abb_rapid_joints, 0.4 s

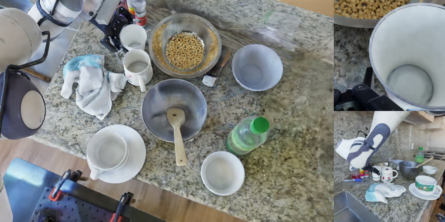R joints 27 54 -14 -75 -33 110 -57, 696 47 228, 0 -70 -71, -100 0 0, 82. Camera 256 -247 1145, 26 10 -96, 36 -93 0
MoveAbsJ [26.8,54.5,-13.7,-74.9,-33.2,109.7,-56.8], vmax, fine, tool0;
g_MoveTo 82.0;

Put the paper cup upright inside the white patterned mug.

MoveAbsJ [27.2,53.7,-14.1,-76.1,-33.0,110.0,-56.8], vmax, fine, tool0;
g_MoveTo 81.8;
